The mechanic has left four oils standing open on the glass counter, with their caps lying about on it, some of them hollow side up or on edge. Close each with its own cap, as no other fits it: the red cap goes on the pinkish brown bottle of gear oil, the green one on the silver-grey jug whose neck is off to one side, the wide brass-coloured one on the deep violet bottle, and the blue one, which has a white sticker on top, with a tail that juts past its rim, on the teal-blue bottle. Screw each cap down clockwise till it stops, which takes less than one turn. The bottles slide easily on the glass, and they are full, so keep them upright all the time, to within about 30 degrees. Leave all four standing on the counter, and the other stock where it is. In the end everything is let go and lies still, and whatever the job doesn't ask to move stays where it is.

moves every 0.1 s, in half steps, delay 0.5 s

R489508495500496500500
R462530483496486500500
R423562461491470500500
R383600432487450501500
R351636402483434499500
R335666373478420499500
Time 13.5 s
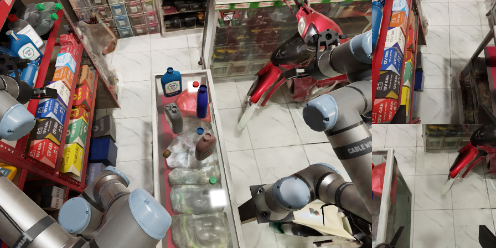C562 R599656381498588548600499507088 L371655361493587548599502510087

R370636393483434499500
R375650378482428496500
R384660367480426495500
R390672354479420493500
R404672352479422493500
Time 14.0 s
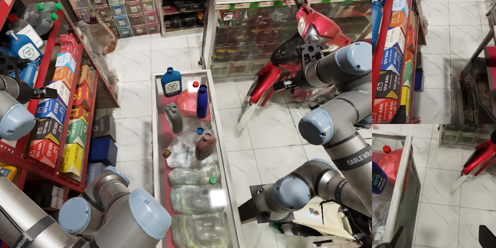C562 R586667374489590542597500525088 L371655361493587548599502510087

R425654365484430493500
R448620396487446494500
R469580431491464496500
R483548460495480498500
R492524479496490498500
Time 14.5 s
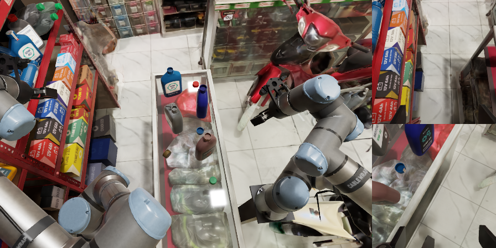C562 R566691355477594526580503560088 L371655361493587548599502510087

R496512489
R498506495
hold
hold
hold
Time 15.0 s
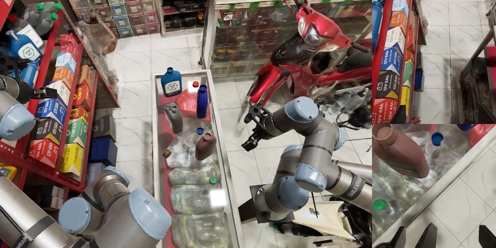C562 R558707341475596514562505579088 L371655361493587548599502510087

hold
hold
R489506500501494498500
R458528492498482495500
R414562477497464488500
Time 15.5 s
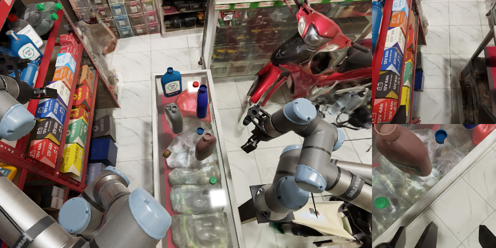C562 R558708340475596513560505579088 L371655361493587548599502510087

R370604453495442478500
R343642421495424472500
R337672390496410465500
R375640402497428472500
R395646387498426471500
R421642383500428471500
R441636383501432474500
R458614402501444478500
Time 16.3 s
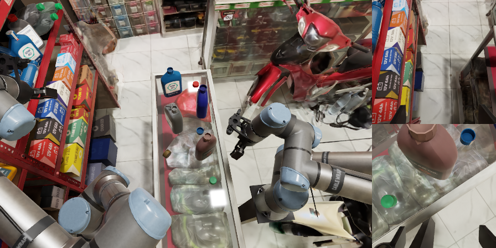C562 R544719335481598506542503590088 L371655361493587548599502510087

R477578430502460486500
R488546459501476492500
R495524478500488496500
R498512490501494498500
R497506497
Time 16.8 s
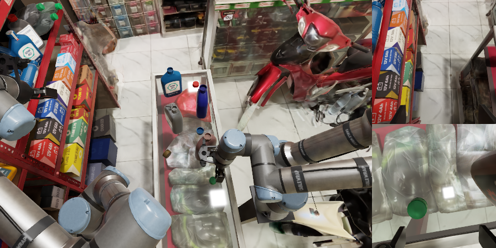C562 R528741318495600500505500600088 L371655361493587548599502510087

hold
hold
hold
hold
hold
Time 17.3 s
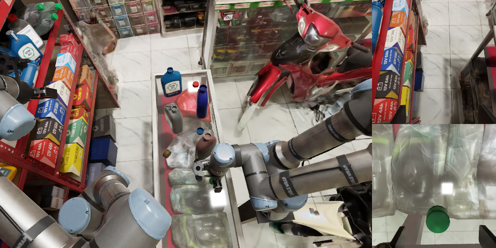C562 R526749312500600500492500600088 L371655361493587548599502510087

hold
R501510498500500500466
R501522498500500500466
R500532496500500500466
R500538496
R501538494500500500479
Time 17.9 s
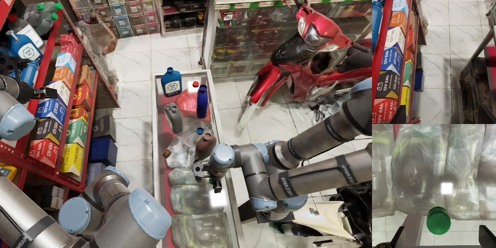C562 R525750311500600500491500600088 L371655361493587548599502510087

R501536494500500500494
R502528496
R502522496
R501516498
R501512498500500500460
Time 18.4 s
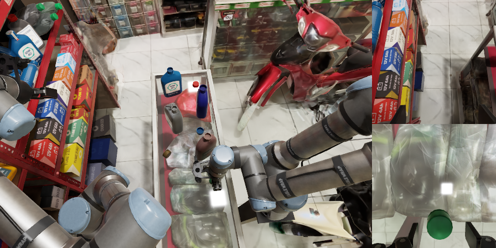C562 R525753311500600500491500600057 L371655361493587548599502510087

R500508500500500500460
R500504500500500500460
hold
R500502500500500500460
R500502500500500500466
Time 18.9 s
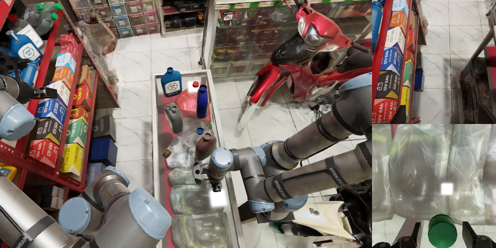C562 R525757311500600500491500600054 L371655361493587548599502510087

R501490498500500500466
R501476498500500500466
R503464499
R500456500
R500452500
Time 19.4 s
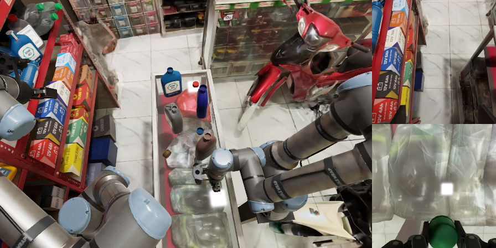C562 R525757311500600500491500600035 L371655361493587548599502510087

R498462499
R498472499
R498484499
R498490499
R498494499
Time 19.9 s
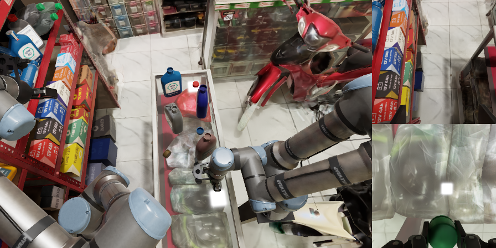C562 R525754311500600500491500600035 L371655361493587548599502510087

hold
hold
hold
hold
hold
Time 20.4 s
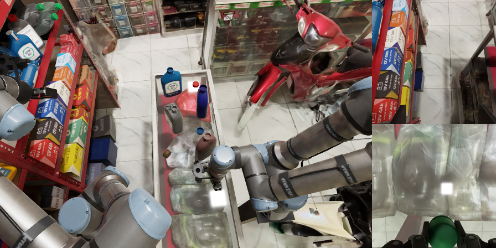C562 R525750311500600500491500600035 L371655361493587548599502510087

hold
R485494495
R453480488500496500490
R436474482
R444478484
R459484488
R476492494
R488496497
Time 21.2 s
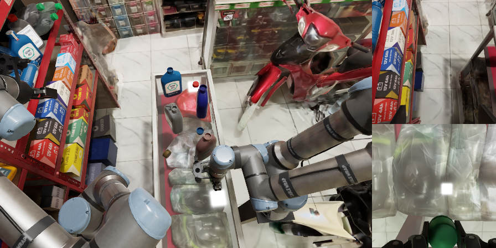C562 R525749310500600500491500600035 L371655361493587548599502510087

R494498499
R498500499
hold
hold
hold
